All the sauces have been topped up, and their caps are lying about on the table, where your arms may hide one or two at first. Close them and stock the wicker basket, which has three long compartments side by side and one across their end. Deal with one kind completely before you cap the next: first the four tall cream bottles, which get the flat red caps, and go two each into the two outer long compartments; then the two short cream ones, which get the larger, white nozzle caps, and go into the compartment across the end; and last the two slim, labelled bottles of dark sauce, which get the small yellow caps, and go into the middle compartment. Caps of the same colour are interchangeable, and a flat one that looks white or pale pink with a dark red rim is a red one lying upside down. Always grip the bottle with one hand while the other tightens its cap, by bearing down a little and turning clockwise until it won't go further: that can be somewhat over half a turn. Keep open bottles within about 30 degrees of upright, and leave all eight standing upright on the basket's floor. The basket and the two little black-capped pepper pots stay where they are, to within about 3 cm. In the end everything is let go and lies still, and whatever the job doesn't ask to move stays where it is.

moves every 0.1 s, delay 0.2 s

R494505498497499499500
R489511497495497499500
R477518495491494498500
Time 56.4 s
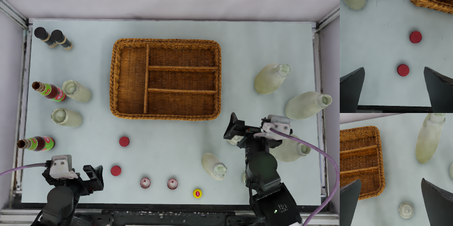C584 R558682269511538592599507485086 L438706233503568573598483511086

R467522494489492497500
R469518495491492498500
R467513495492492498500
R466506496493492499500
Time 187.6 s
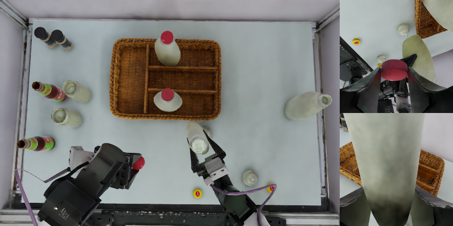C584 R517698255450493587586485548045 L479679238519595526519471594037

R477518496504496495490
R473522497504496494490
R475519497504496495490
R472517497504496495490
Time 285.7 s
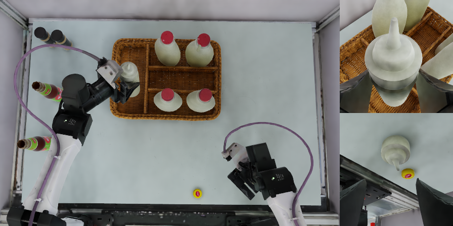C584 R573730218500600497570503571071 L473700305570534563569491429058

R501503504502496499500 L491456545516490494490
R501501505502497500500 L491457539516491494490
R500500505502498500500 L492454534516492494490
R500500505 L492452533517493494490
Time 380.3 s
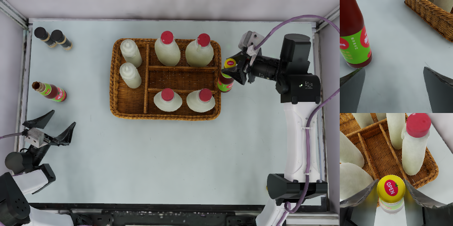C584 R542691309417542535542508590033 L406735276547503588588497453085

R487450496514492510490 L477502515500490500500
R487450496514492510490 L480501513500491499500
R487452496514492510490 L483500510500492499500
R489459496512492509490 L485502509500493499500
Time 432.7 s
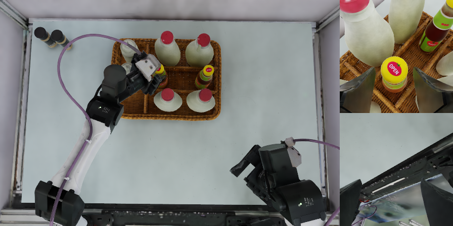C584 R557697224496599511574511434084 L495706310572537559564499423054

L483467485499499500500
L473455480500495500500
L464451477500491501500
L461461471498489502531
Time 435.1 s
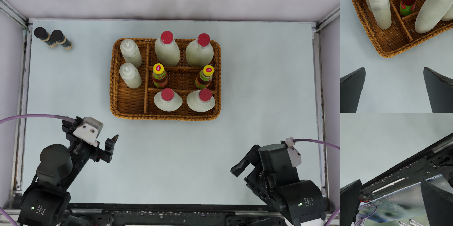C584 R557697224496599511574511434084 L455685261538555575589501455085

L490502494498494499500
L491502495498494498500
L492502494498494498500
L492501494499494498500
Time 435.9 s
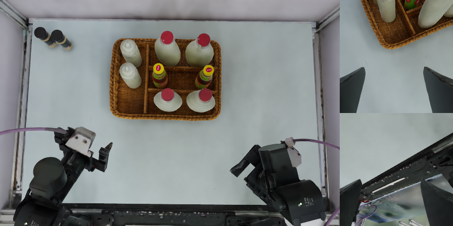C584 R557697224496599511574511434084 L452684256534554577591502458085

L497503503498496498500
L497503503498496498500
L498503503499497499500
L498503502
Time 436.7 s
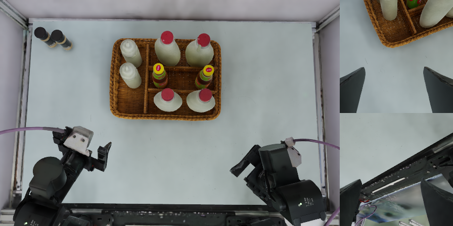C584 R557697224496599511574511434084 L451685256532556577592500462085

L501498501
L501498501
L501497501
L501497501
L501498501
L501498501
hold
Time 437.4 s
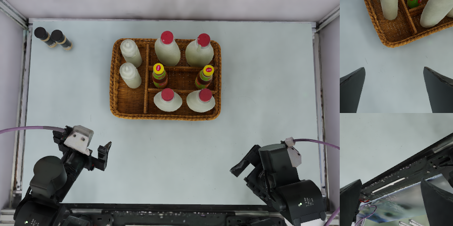C584 R557697224496599511574511434084 L451685256532556577592500462085

hold
hold
hold
hold
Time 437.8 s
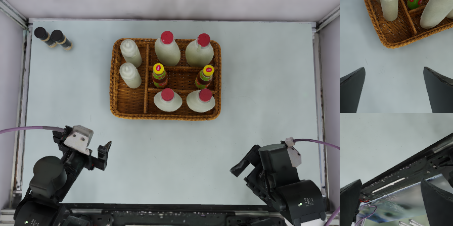C584 R557697224496599511574511434084 L451685256532555577592500462085

hold
hold
hold
hold
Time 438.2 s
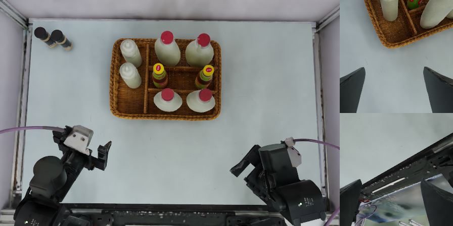C584 R557697224496599511574511434084 L451685256532555577592500462085

hold
hold
hold
hold
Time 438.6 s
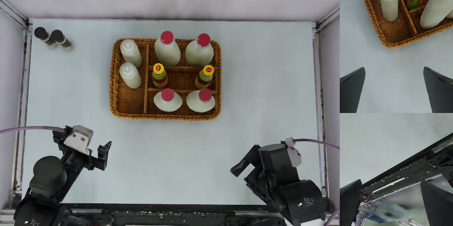C584 R557697224496599511574511434084 L451685256532555577592500462085

hold
hold
hold
hold
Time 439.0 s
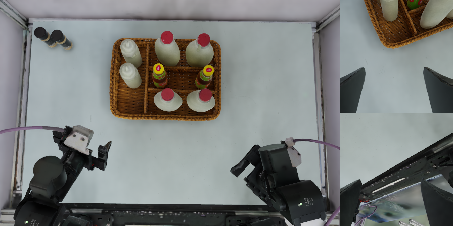C584 R557697224496599511574511434084 L451685256532555577592500462085

done
